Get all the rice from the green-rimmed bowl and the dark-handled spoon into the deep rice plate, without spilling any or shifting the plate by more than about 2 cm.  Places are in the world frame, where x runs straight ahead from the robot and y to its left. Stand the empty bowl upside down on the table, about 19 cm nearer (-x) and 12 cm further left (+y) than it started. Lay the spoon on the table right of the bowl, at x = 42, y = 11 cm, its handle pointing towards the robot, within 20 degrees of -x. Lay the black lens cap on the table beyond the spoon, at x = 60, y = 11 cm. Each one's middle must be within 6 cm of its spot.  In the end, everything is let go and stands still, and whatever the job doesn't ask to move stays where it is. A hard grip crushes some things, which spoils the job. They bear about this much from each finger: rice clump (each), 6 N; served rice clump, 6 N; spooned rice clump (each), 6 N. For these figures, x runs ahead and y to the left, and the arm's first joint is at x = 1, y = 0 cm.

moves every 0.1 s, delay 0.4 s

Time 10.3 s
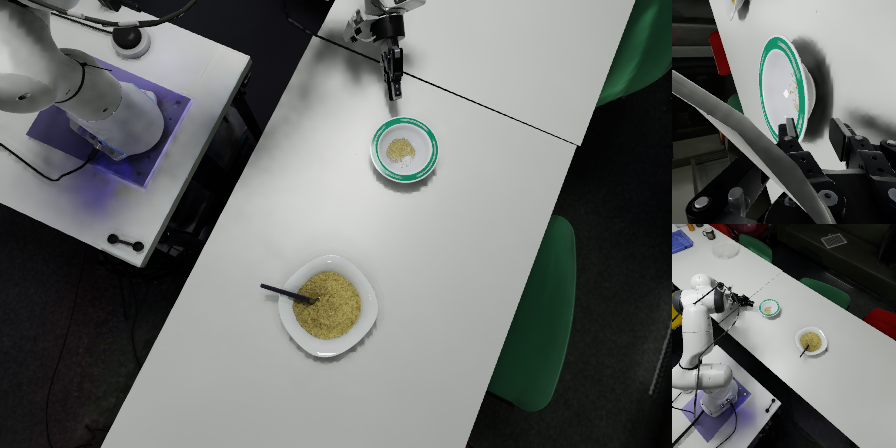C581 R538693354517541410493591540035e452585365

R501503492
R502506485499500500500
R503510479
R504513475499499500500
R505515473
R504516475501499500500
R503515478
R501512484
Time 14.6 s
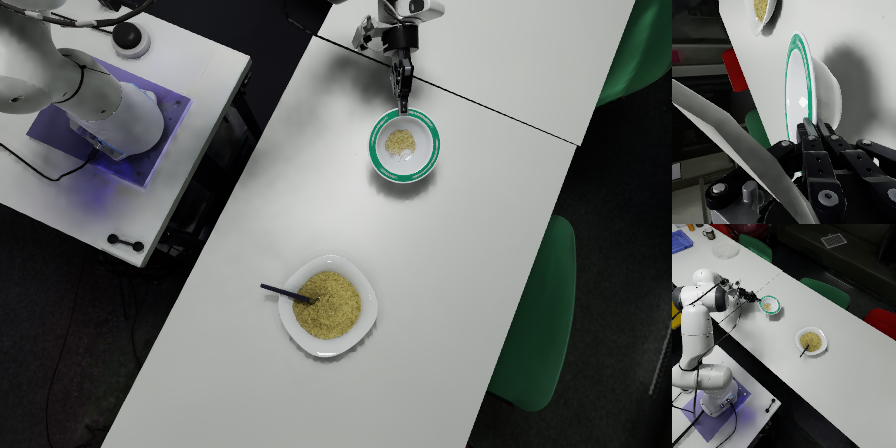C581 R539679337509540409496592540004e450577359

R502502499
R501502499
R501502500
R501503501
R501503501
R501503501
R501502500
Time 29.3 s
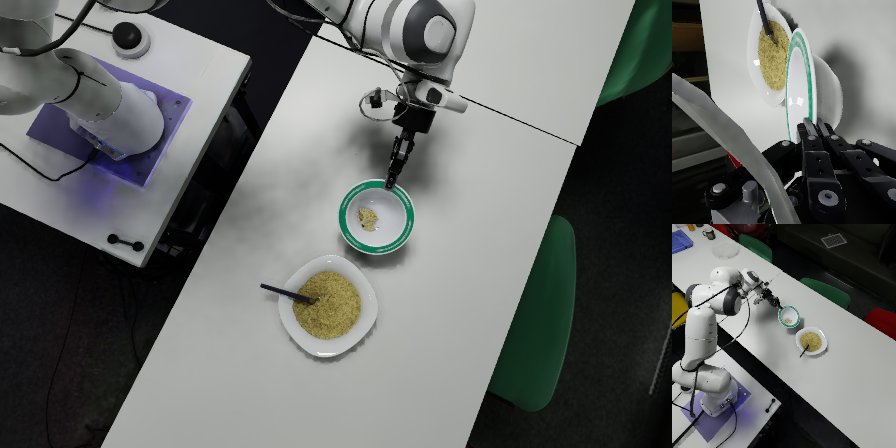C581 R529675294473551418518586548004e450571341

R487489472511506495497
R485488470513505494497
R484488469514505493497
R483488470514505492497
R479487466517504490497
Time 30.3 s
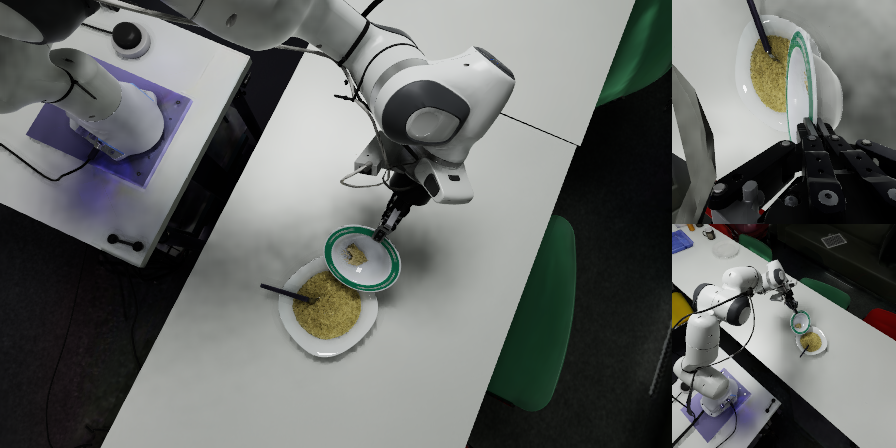C581 R522666265467578447540563567004e439560324

R477491482521499485497
R477490482520499485497
R479491484518499486497
R481492487516499487497
R483493489515499488497
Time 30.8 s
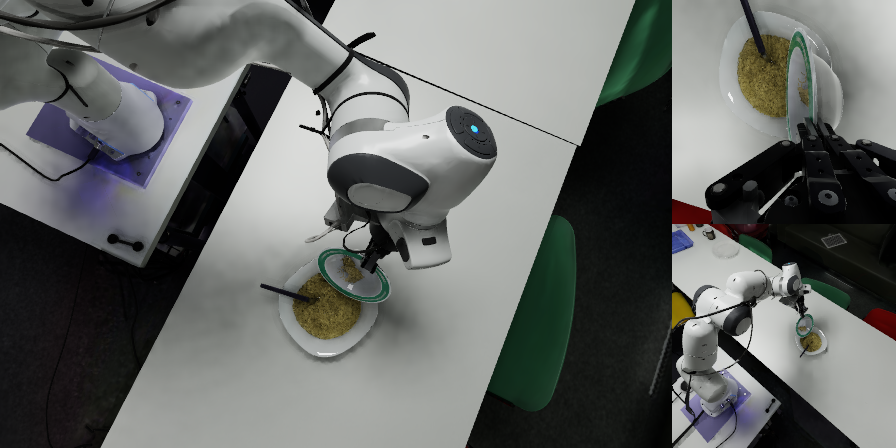C581 R516664254478592468548539579004e430553316

R484493490515499488497
R485493488514499488497
R485493486514499488497
R485493484514500488497
R485493483515500488497
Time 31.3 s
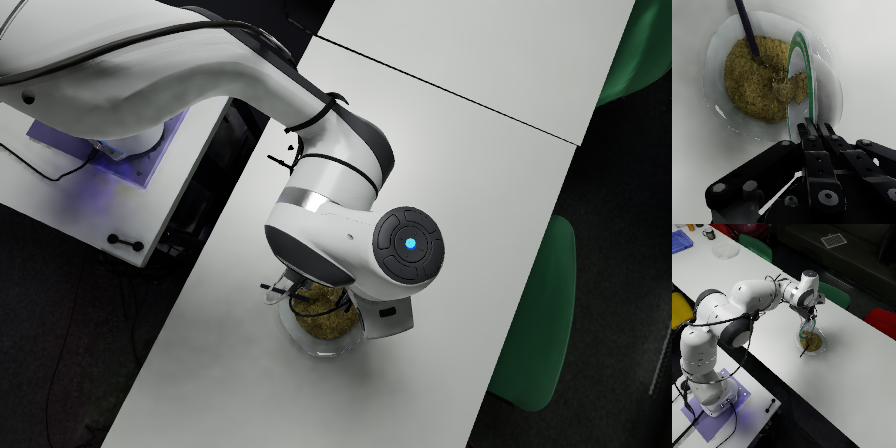C581 R509662246492599491552512585004e421549310

R485493482516500489497
R486489481517500489497
R488486480519500488497
R490478479521500487497
R491471478522500486497
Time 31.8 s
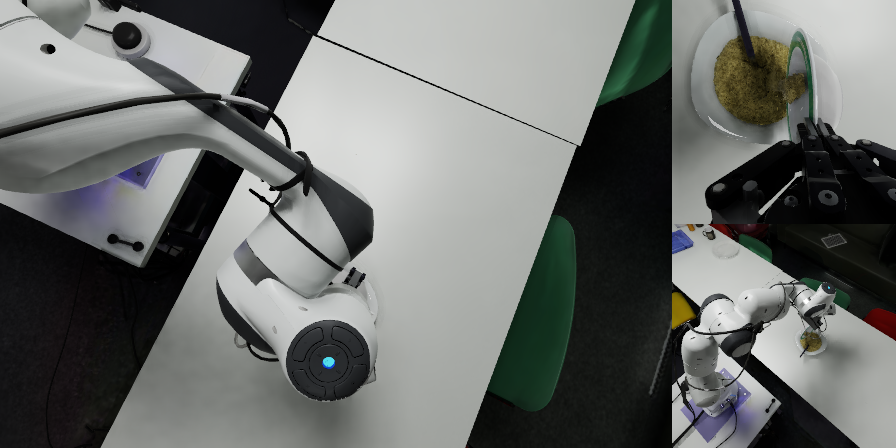C581 R504661239506599511551487585004e416549304

R496477483516500489497
R500486489509501493497
R504495496504501497497
R506498502
R504499502
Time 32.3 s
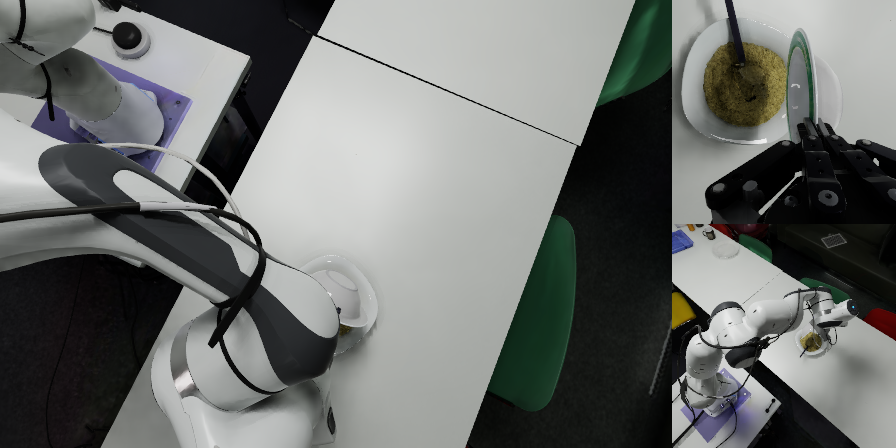C581 R498654233520591535547460578004e412552296

R501498500
R498498499
R497499498
R498499499
hold
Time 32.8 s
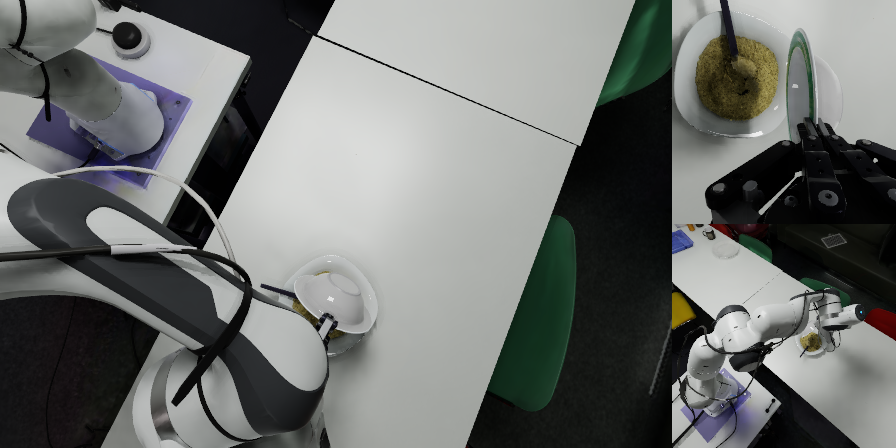C581 R499652231524589540544454577004e411554292

hold
hold
hold
hold
hold
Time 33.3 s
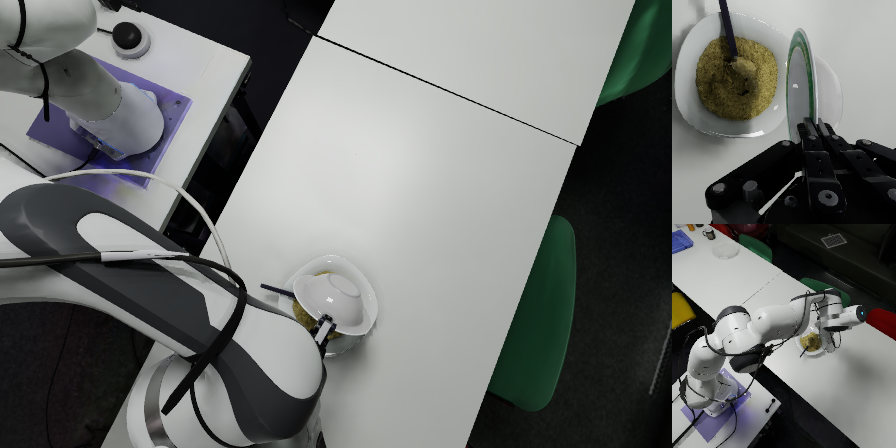C581 R498652230525588540546453576004e410554292

hold
R499502505501499500497
R500504511
R501508525504497499497
R502512537506496498497
R502512538506497497497
R501512542506496496497
R499511544506496496497
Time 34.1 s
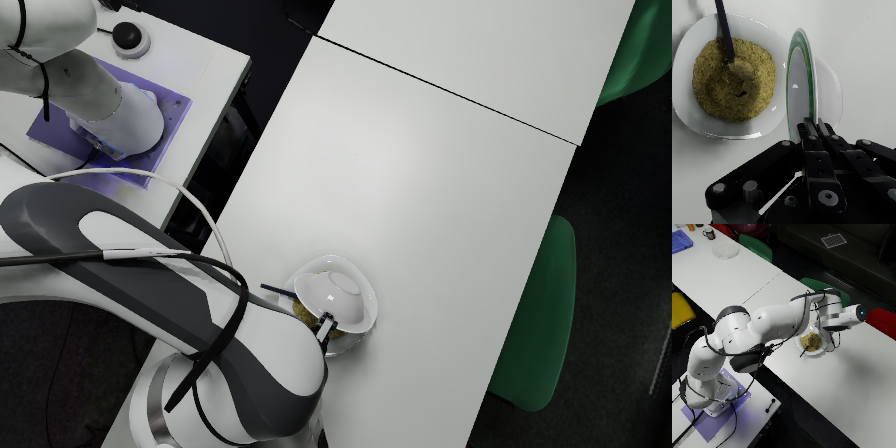C581 R499652231524588541546452575004e410554292

R499511548506496495497
R497507538504497496497
R497507539503497495497
R497508541503498495497
R498510547504497495497
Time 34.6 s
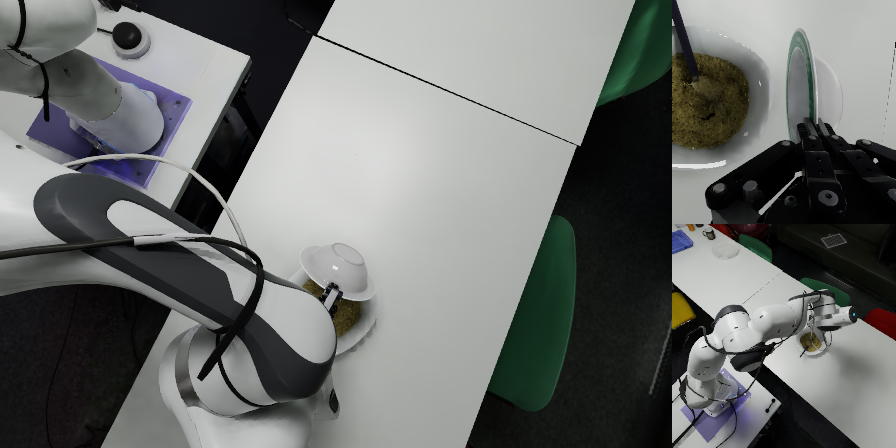C581 R501657244523584550542445572004e411554292

R497508538503498496497
R497509538503498496497
R498509540503498495497
R498511545504497495497
R497509537502498496497
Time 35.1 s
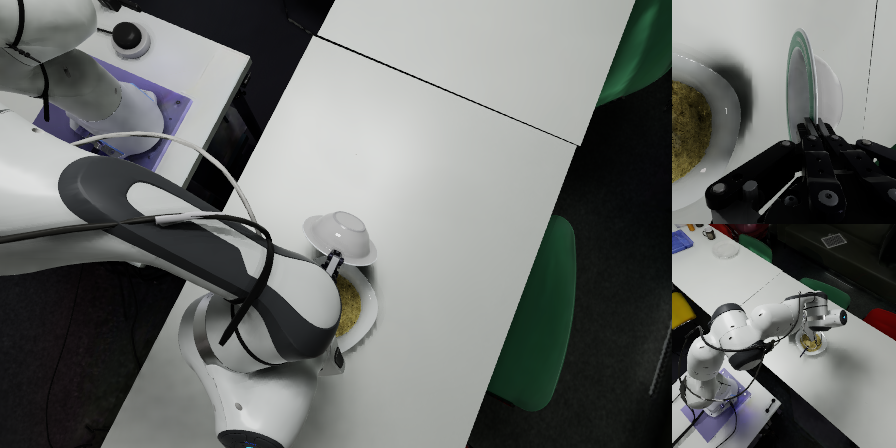C581 R502661261524577559536436568004e411552294

R497509538502498496497
R498510540503498495497
R498511545504498495497
R497510536502498496497
R497511537502498496497
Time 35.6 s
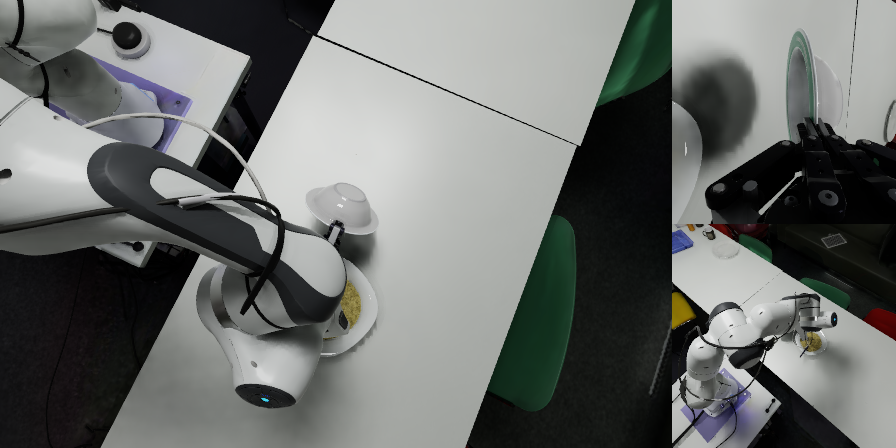C581 R503665274524571566532430564004e411552295

R498511539503498496497
R499513544504498495497
R499512535502499496497
R499515536503499496497
R500516538504498496497
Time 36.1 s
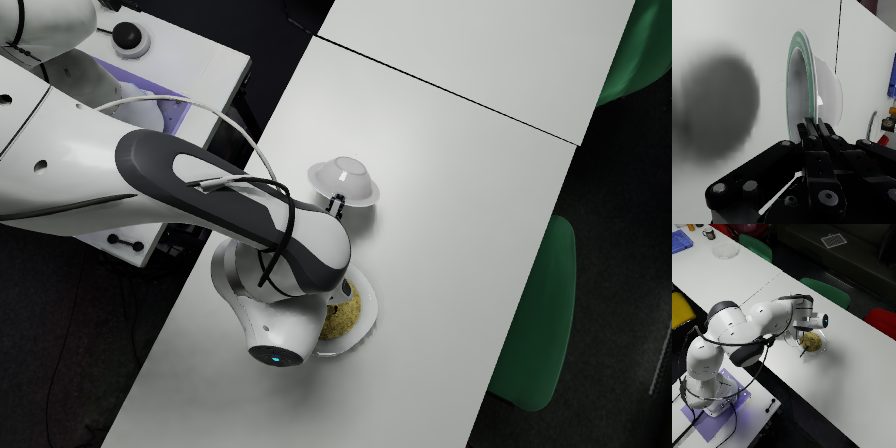C581 R504669289523564573527424559004e413552297

R500518543505498496497
R500517535503498496497
R500517536503498496497
R501517538504498496497
R501518543505498496497
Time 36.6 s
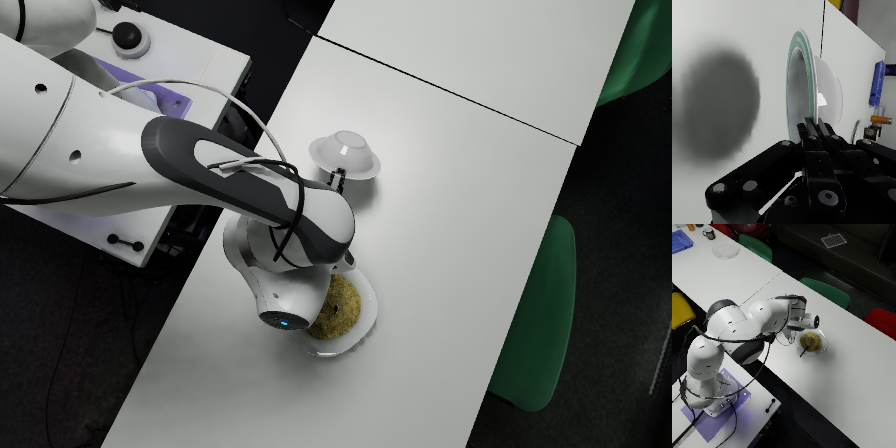C581 R505671302523558578523419554004e414552297

R500517534503499496497
R500518536504499496497
R500518538504498496497
R500519543505498496497
R500517534503499497497
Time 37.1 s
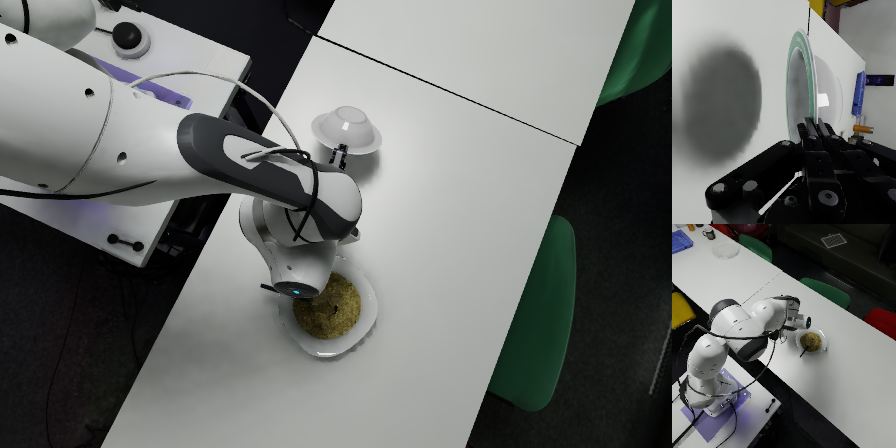C581 R506676319521550584517414547004e418555296

R500518536504499497497
R500519538504498497497
R500520541505498496497
R500524543505498496497
R501527544506498496497
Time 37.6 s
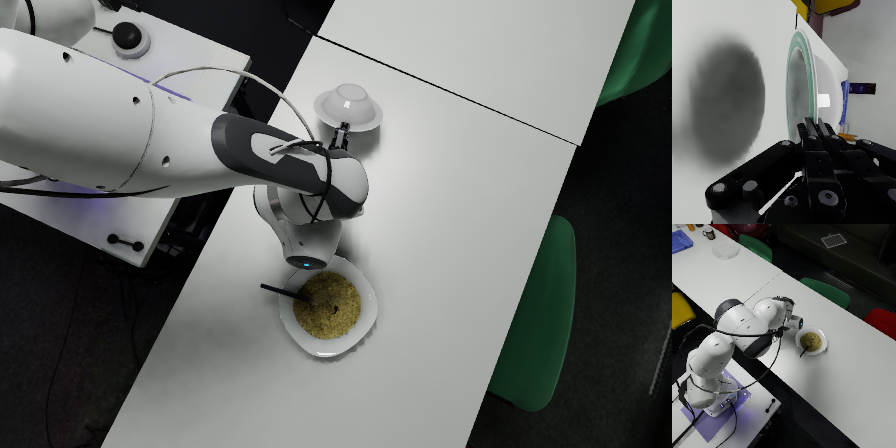C581 R507680333519542588513410541004e422559294

R501529536505499497497
R502529529504500497497
R503529519502501498497
R504528513
R503528506494502499514
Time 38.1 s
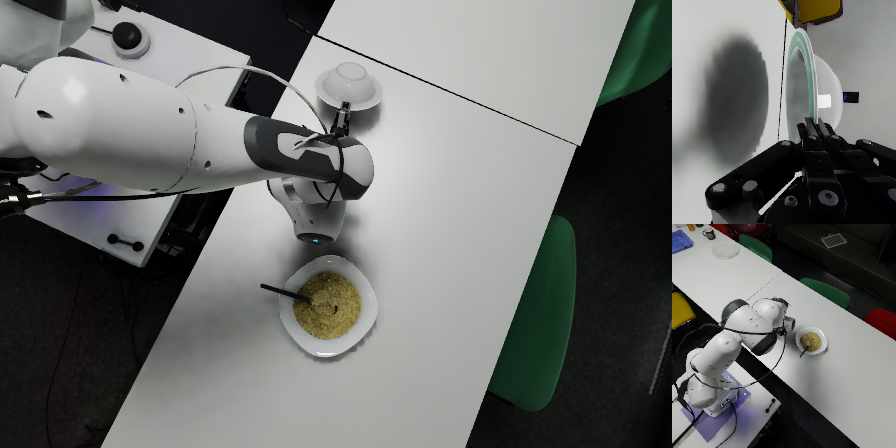C581 R508685348517534593508406533004e427565292

R502527502489501500514
R499526501486501501513
R498524500484500502500
R495523499483500503500
R493521497483500503500
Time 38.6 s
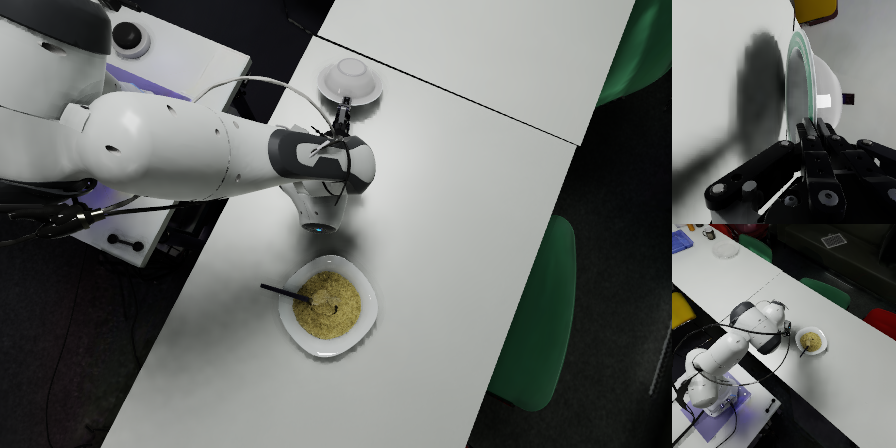C581 R509694354517531593507405531010e432573290

R490515494482500504500
R487511491480500505500
R485506486480500505500
R483503482480499505500
R482501483483499504500
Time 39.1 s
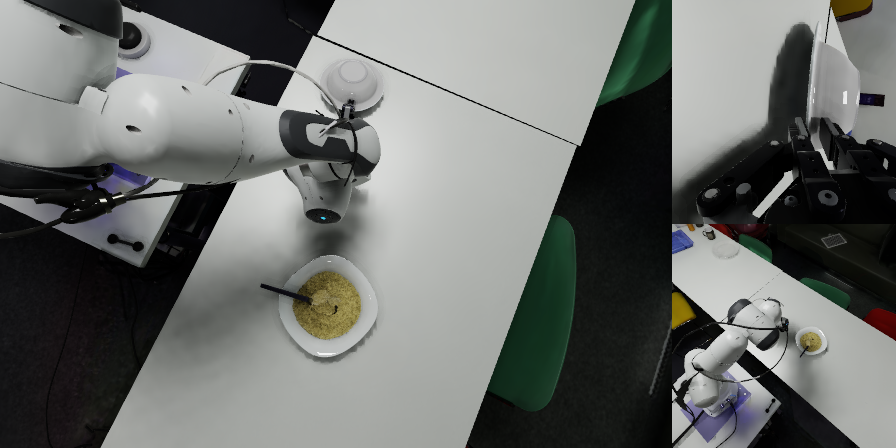C581 R512701355518545588508410544018e435573294

R482501483486499504500
R481501484488499504500
R481503483489499504500
R482504483489499503500
R482504483489499503500
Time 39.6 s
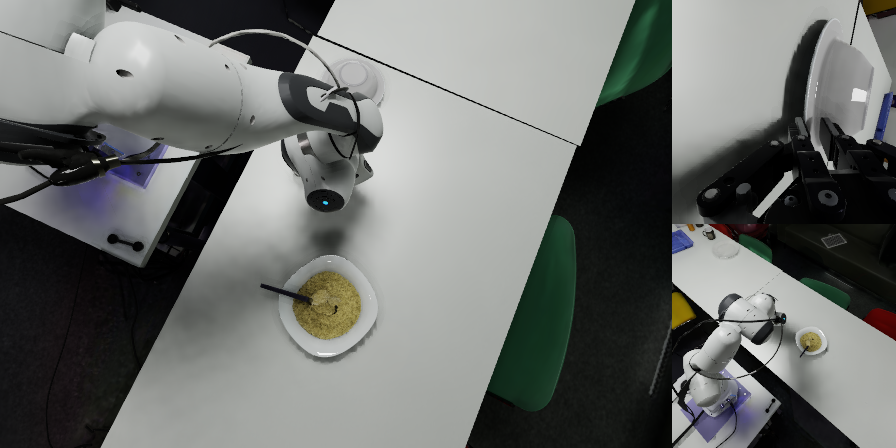C581 R512703352517559579511419558018e435567300

R483504486490499503500
R484503490491499503500
R484503492492499502500
R485504493493499502500
R485504493493499502500
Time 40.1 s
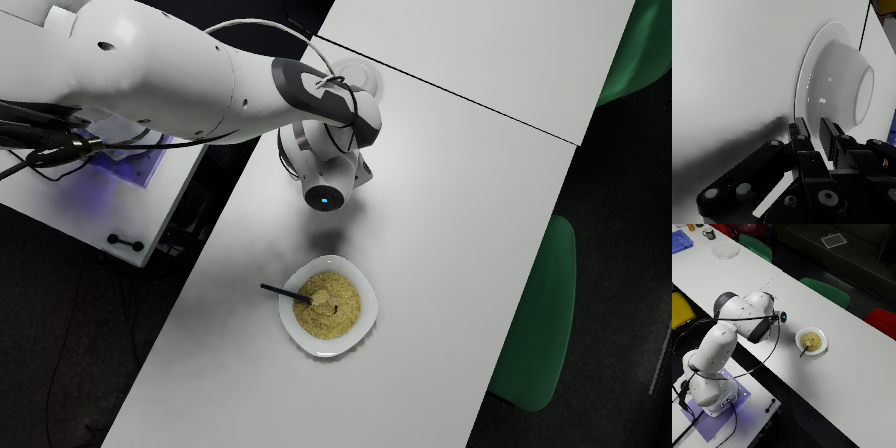C581 R511702348516563576512423562018e434564302

R485504493494499502500
R487502495495499502500
R492500497496499501500
R496499498
hold
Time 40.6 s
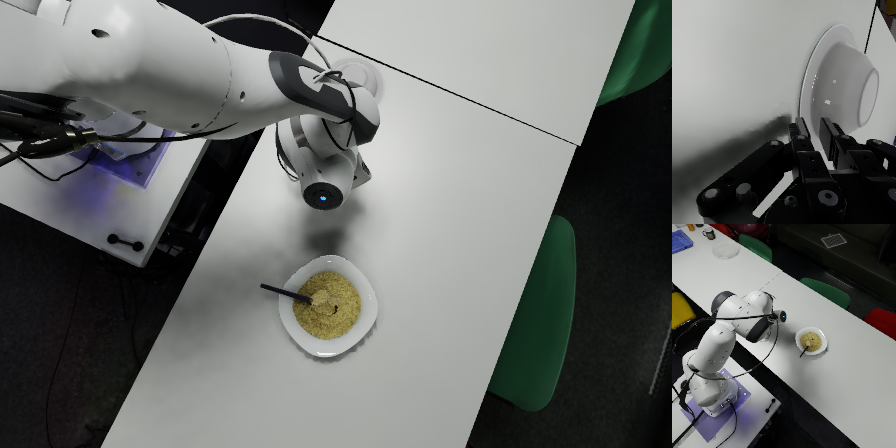C581 R510703347515567573513425565018e433562304

hold
R501502500
R501502500
R501502501
R501502501
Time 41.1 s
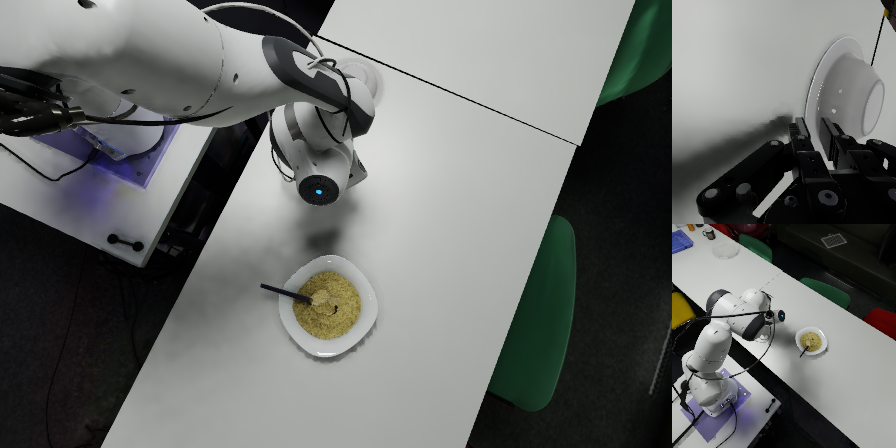C581 R507702346514570570513429569018e432560306

R501502501
R501502501
R501502501
R501502501
R502502501
R502501500
R503500500
R503500500
R503499499
R502500500
hold
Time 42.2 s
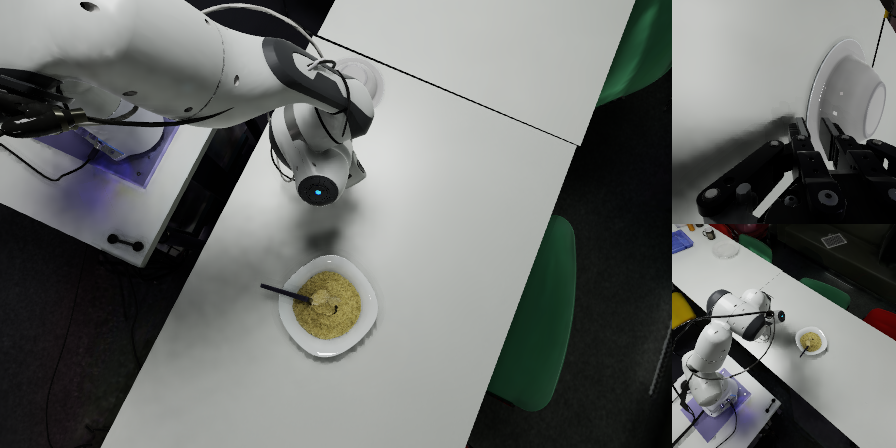C581 R506703346513570570514429569018e433560306

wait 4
R499496495
R497493491499500501500
R492485477496500502517
R487476466494501504517
R481464451491501506514
R475454443489501508500
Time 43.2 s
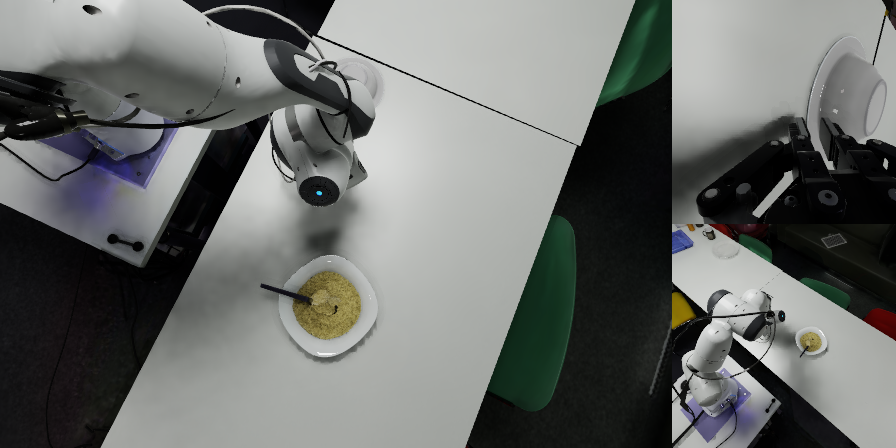C581 R507703345514570570513429569018e432560306

R472454446489501508500
R471457452490502508500
R471463459491502508500
R476474475494502507500
R476479474494502506500
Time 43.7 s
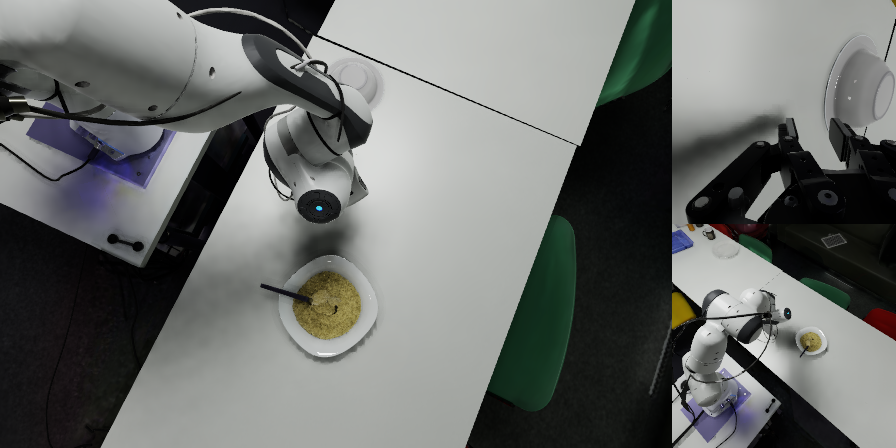C581 R505697330511576564515436575035e427555307

R476483470493501507500
R474483463492501507500
R475484459492502507500
R476486457491502507500
R477488457491502507500
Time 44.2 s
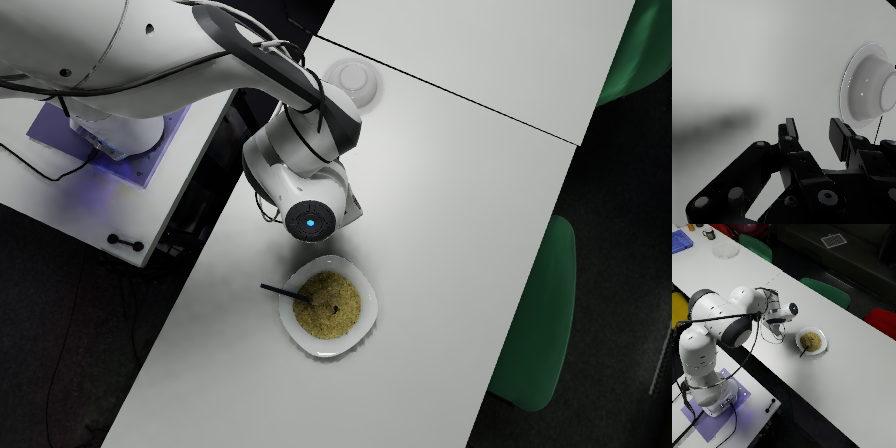C581 R500688316508583556518444581035e420548312

R483489470494502506500
R484490470495502506500
R483492467494502506500
R482493460492502506500
R485493470494502505500
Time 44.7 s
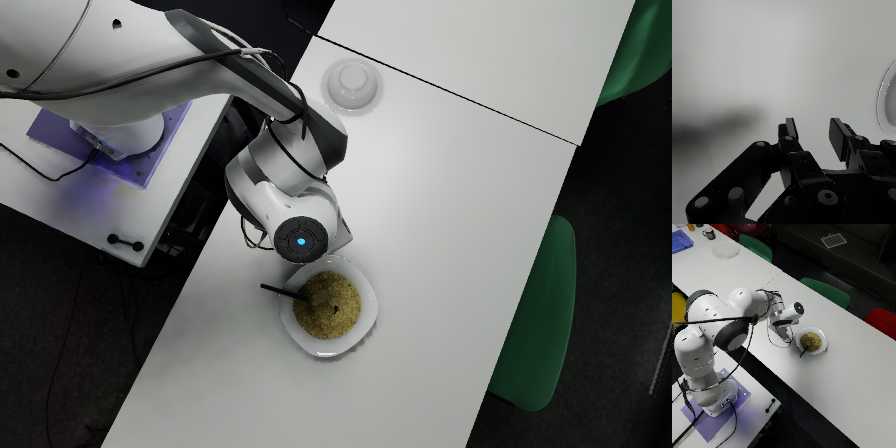C581 R492687298501590544522457588035e417546312

R486493469494502505500
R485494466494502506500
R484495459492503506500
R487495468494503505500
R487497467494503505500
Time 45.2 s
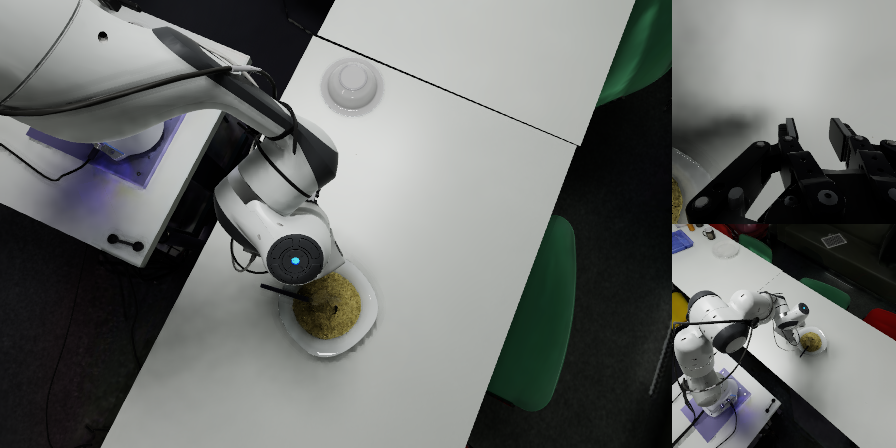C581 R487687285497593536524466591035e416545311

R487498465494502506500
R486500459493502507500
R489500468494502505500
R489500466494503505500
R488500464493503506500
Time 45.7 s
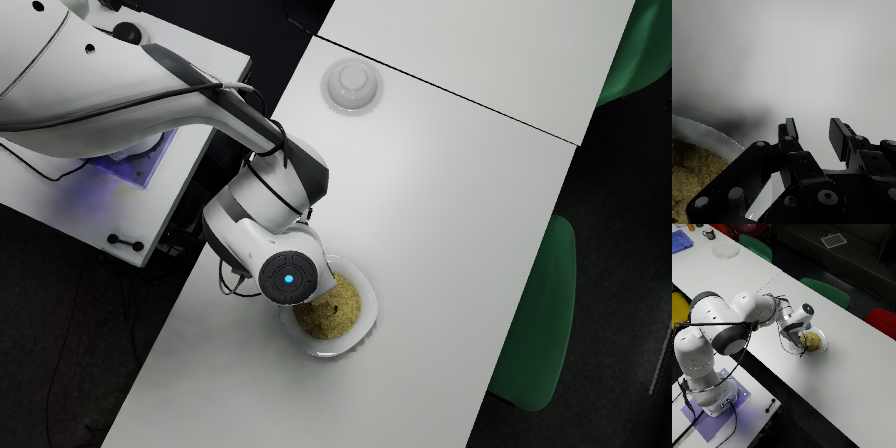C581 R482686271493596527526476594035e415546310

R487499460492503506500
R490499467494502505500
R492499471494502504500
R494499475495502504500
R494499477495503504500
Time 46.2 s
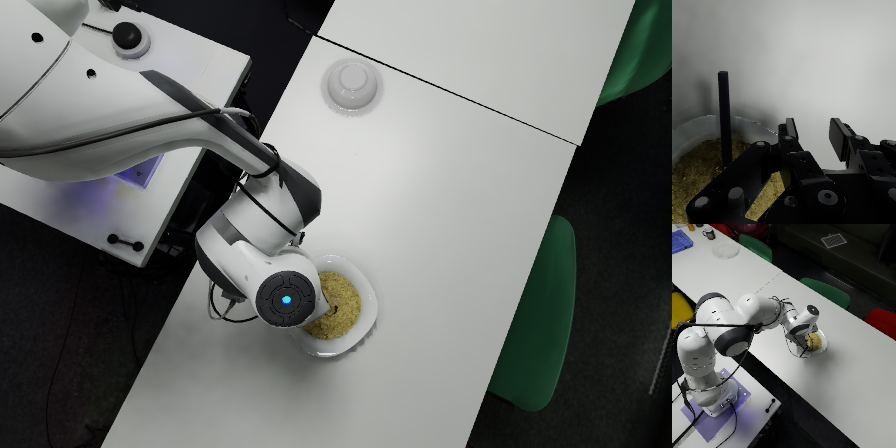C581 R477687257487598518527486595035e416547307

R495499479495503503500
R496499482496502503500
R498498485496502503500
R499498487497502502500
R499498489497502502500
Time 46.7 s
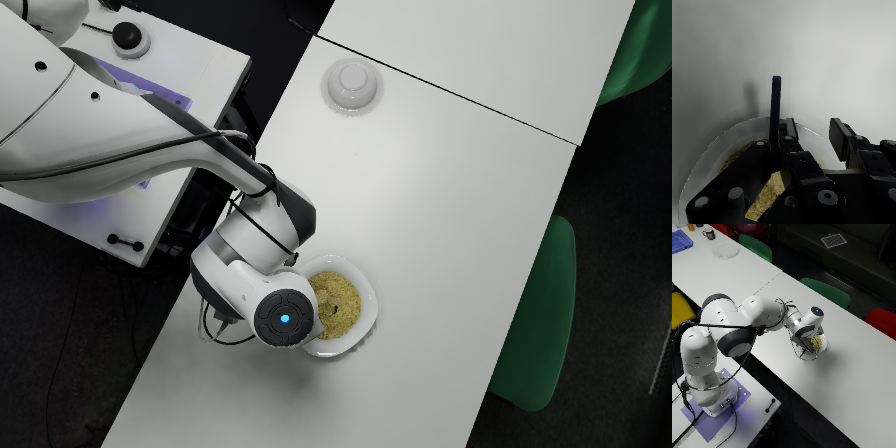C581 R473687247483598511528494596035e417549305

R498498489497502502500
R498498489497502502500
R499498492497502502500
R500498494498502501500
R501498497498502501500
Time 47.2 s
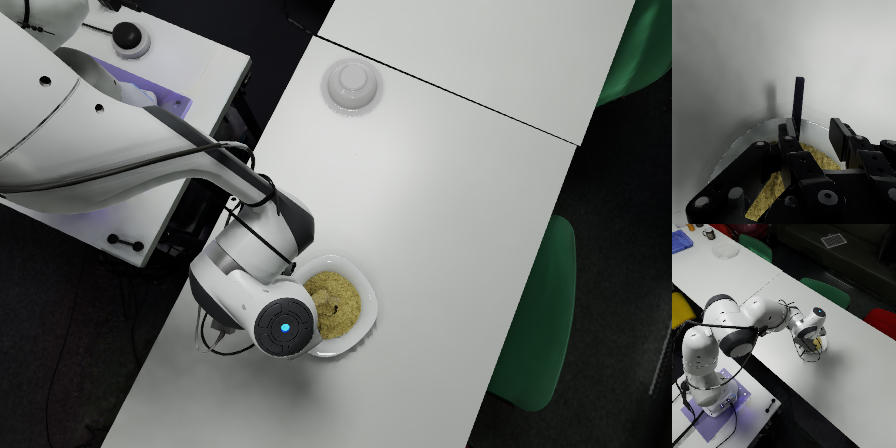C581 R471687242482598509528497596035e417550303

R502497498498502501500
R502497498498502501500
R502497498
R501498499
hold
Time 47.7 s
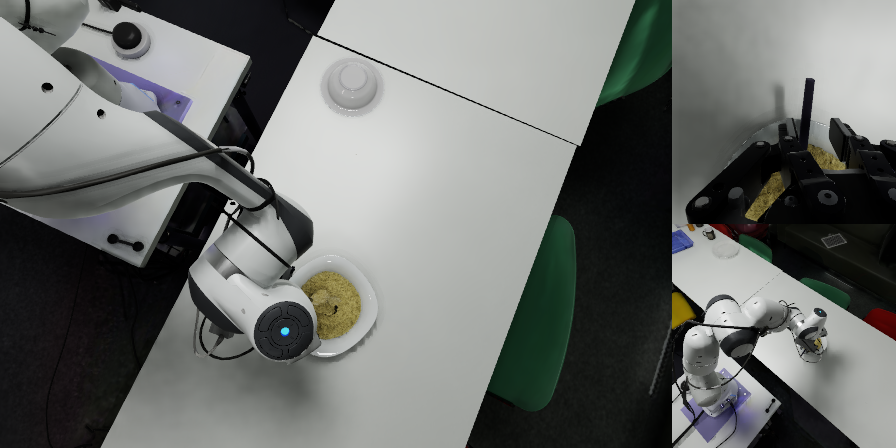C581 R471688240481598507528498596035e418550303

hold
hold
hold
hold
hold
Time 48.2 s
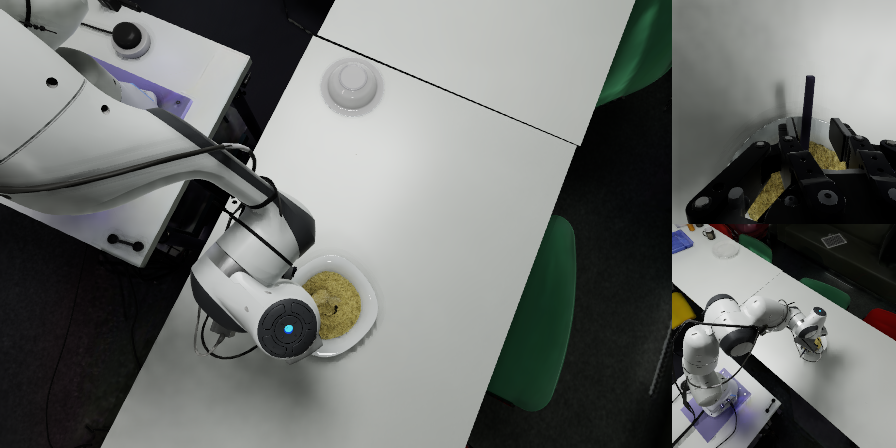C581 R471687239480598506529500596035e418550304

hold
R498504501
R497508502501501500500
R494517503
R491525504500502500500
R490528505
R490528505500502499500
R492521505
R494514503
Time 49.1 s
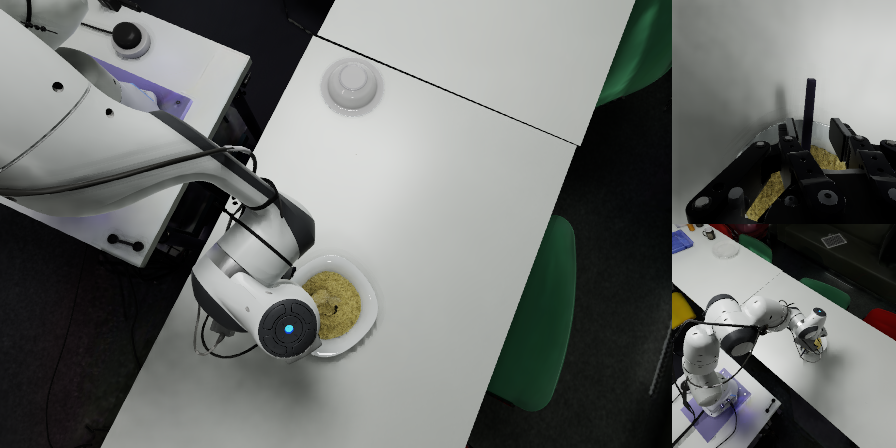C581 R470689240479598506530500595035e419551303

R496508502
R498503502
R498502502500501498465
R498501502500501498465
R498501502500501498469
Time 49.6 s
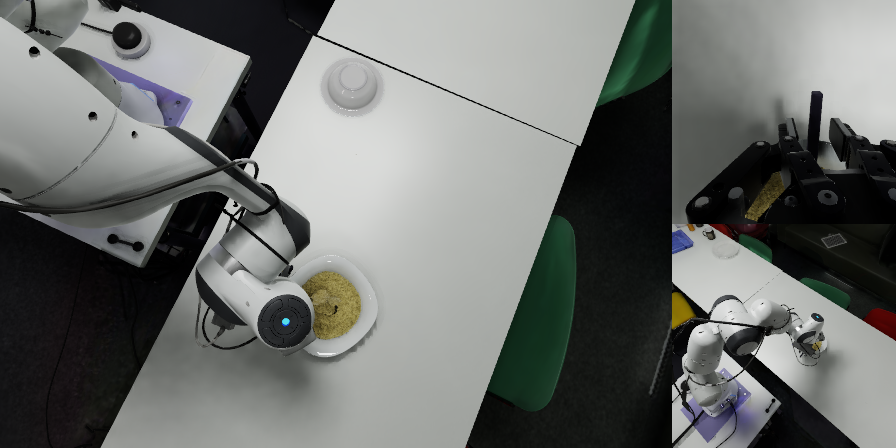C581 R468697241479597507531500595035e421554301

R498501502500501499479
R498501502500501499490
R498501503500501499490
R498500503501501499490
R498500503
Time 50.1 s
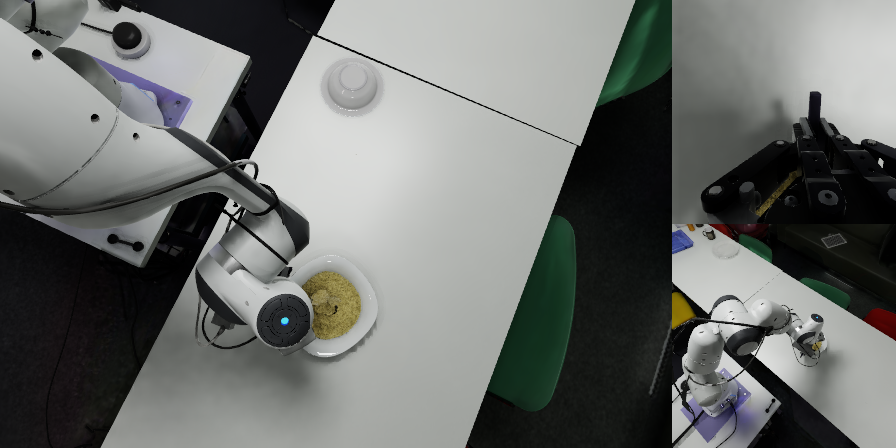C581 R467698240479598506531501595011e421554301

R498500503
R498500503
R498500503
R499498503500500501490
R499495502
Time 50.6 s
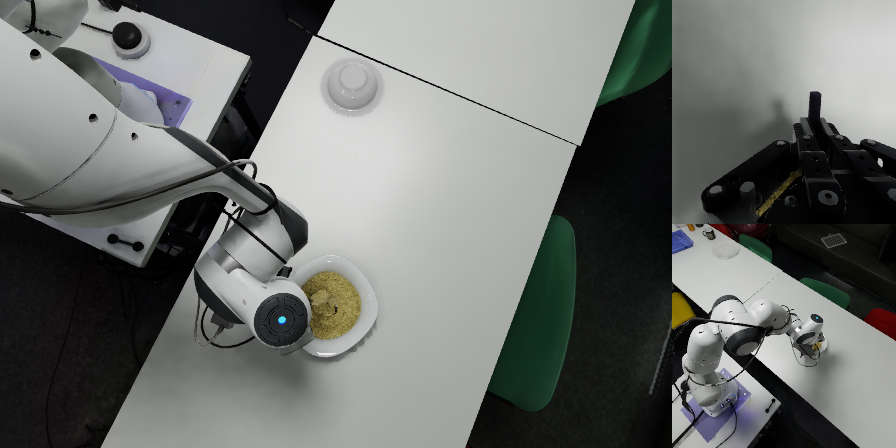C581 R467698240480598506532501595010e421554301

R500488502499499504490
R501480501498499506490
R503474501495499509490
R506469499492499511490
R508469498487498513490
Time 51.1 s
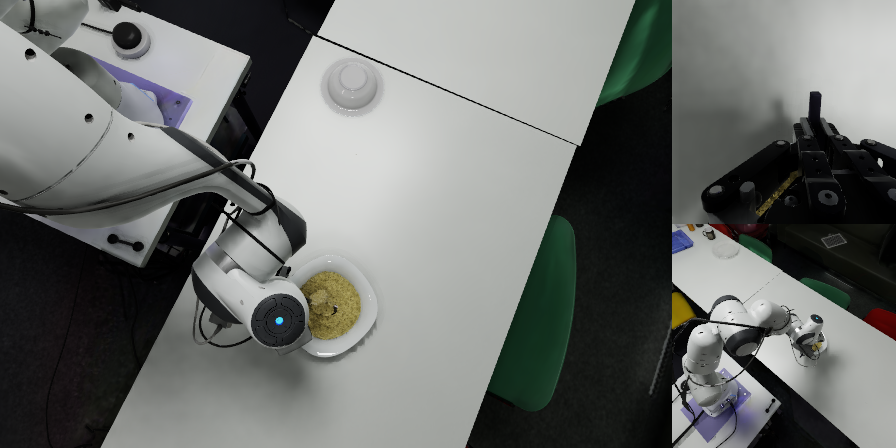C581 R467698241480598507533500594010e421553301

R508471496483497514490
R508475496480497515490
R507478496477497515490
R507480496476497515490
R506481496475496515490
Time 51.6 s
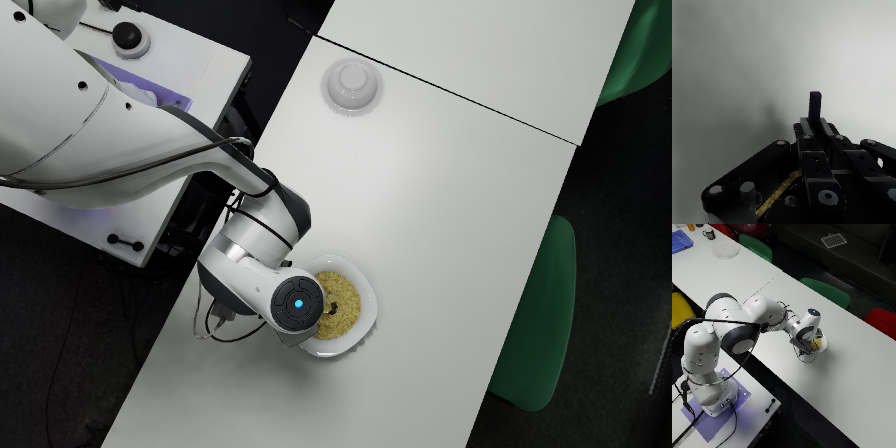C581 R466693243472596503532507594010e420551304

R506483496475496515490
R507485495474495515490
R508488495474495514490
R509490494473494514490
R510489493473494514490
